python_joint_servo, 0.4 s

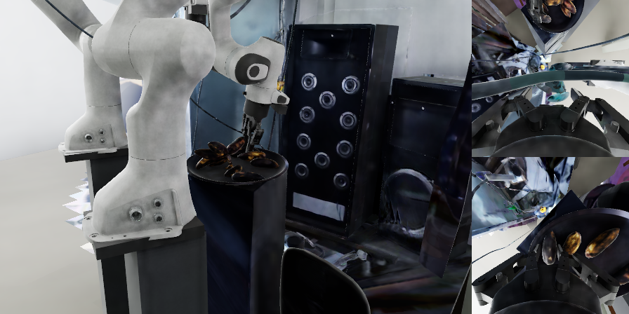R joints 31 21 8 -137 30 157 -25, 375 16 40, -12 21 -97, -16 -97 -19, 38. L joints 1 -41 -1 -155 -1 112 44, 322 308 306, -3 0 -100, -100 -2 3, 85. Camera -202 -1058 379, 43 85 -29, 89 -45 0
right.servo_j([0.534, 0.358, 0.144, -2.399, 0.517, 2.743, -0.444])
right.gripper.move(0.038)
left.servo_j([0.010, -0.719, -0.016, -2.698, -0.013, 1.955, 0.771])
left.gripper.move(0.085)

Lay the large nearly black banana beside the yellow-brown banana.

right.servo_j([0.534, 0.272, 0.114, -2.414, 0.483, 2.666, -0.426])
